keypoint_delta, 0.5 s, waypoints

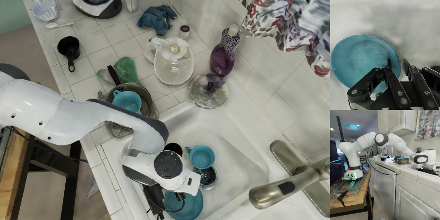R 38 863 107, 8 100 -2, -45 6 89, 26. Camera 896, 0 89 45, 100 0 0

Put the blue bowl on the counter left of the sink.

R504490500492501526515498480
